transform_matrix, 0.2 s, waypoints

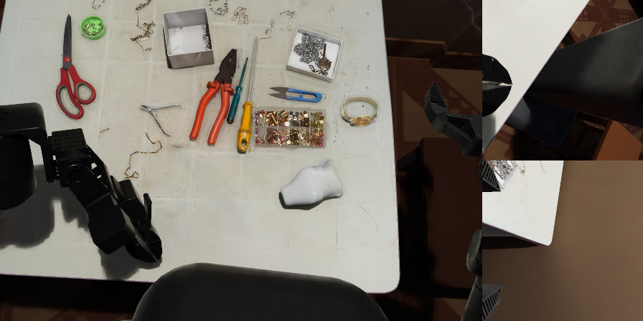R 473 -333 161, 93 27 -26, 28 -96 2, 94. L 159 161 62, -51 -37 -78, -57 82 -2, 2. Camera 144 7 863, 22 1 -97, 5 -100 0
right matrix: 0.239 0.280 0.930 0.473 0.093 -0.960 0.265 -0.333 0.967 0.023 -0.256 0.161; gripper: 0.094
left matrix: -0.642 -0.573 -0.510 0.159 -0.436 0.819 -0.373 0.161 0.631 -0.017 -0.775 0.062; gripper: 0.002

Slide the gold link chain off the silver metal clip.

left matrix: -0.576 -0.674 -0.462 0.159 -0.509 0.739 -0.442 0.131 0.639 -0.019 -0.769 0.062; gripper: 0.000
